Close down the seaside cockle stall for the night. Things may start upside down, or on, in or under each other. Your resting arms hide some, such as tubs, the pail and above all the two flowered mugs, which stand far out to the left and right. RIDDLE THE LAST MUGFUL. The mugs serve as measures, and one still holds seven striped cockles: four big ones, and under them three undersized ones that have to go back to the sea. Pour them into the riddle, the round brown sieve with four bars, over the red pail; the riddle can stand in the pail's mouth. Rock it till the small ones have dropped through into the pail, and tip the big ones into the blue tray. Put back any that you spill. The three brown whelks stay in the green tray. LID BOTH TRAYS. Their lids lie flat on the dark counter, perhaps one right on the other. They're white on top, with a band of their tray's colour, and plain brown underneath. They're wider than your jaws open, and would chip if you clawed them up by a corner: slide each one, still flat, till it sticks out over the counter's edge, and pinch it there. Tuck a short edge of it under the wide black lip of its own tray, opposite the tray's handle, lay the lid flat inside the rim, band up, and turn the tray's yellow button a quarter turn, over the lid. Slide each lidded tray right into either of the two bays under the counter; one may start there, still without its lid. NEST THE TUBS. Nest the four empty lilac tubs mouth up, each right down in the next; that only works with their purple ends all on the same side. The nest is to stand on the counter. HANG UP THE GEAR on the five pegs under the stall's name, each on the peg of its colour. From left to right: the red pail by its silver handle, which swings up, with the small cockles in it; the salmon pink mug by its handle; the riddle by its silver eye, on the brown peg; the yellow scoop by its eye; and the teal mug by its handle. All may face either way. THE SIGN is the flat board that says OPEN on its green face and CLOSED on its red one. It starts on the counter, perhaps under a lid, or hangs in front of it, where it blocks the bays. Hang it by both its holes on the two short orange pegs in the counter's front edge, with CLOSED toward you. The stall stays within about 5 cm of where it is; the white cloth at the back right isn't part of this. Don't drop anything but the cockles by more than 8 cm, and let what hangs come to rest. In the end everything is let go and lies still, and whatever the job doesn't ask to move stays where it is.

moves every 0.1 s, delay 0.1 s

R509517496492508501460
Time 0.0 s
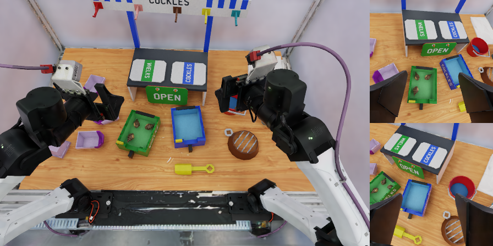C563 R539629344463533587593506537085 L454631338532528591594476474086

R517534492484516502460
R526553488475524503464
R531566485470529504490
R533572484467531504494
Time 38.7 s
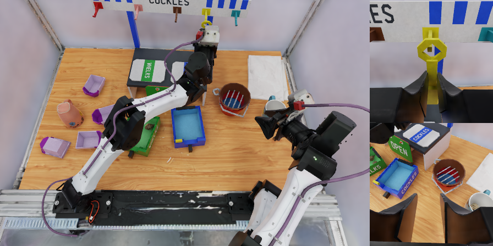C563 R566650334447521582584500554036 L526643415506474596600500494014

L497498507
L498498505
L499497504
L500497503
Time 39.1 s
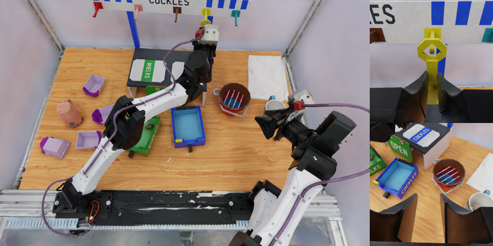C563 R566650334447521582584500554036 L525643416505474597600500495014

L500497503
L499497503
L499496503
L499498502
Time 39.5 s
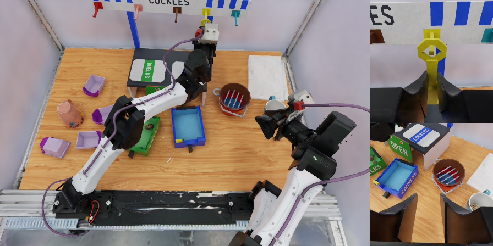C563 R566650334447521582584500554036 L525643416506474596600501494014

hold
hold
hold
L501501503
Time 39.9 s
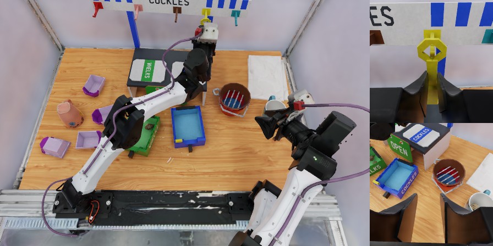C563 R566650334447521582584500554036 L525643417507474596600500493015

L502503506
L502503506
L501505506
L502506506
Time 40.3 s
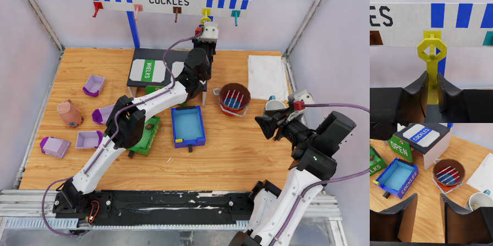C563 R566650334447521582584500554036 L526643418506474596600499493014

L502506505
L502509506
L501512506
L501510504
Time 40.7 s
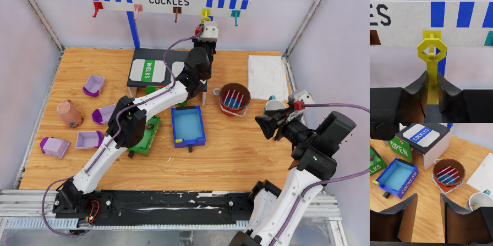C563 R566650334447521582584500554036 L526644420506473596600499493014

L501507503
L501504501
L501502500
L500502500
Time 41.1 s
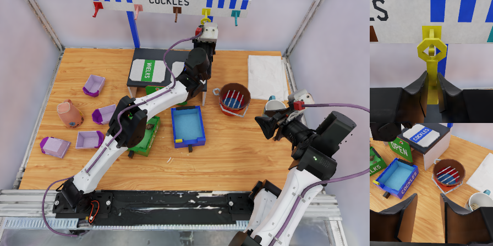C563 R566650334447521582584500554036 L526645421506474596600499493014

L500503500
L500503500
L500503500
L500503500
L500503500
L500503500
L500502500
L500503500
L500503500
L500503500
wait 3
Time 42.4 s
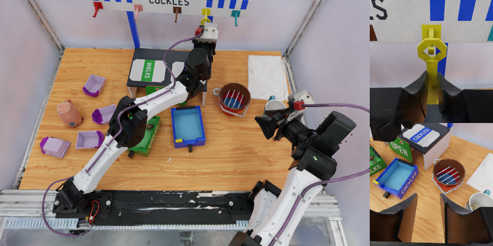C563 R566650334447521582584500554036 L526646421507474596600500493014

hold
R515505509501515499540 L500500500500500500522
R530509517501530499540 L501500500500500500522
R540520520502546499538 L501500500500500500520
R545522520503555500511
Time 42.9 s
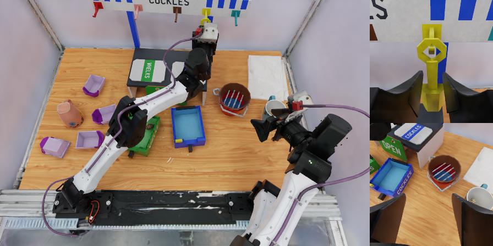C563 R569654336457523588590500544076 L526646421506474596600500493034

R545522518506558502506 L499498487502500498500
R548522517507561504500 L497497475503499496500
R545522516509562505500 L496501463503499496500
R540522515511562506500 L493491456502498496500
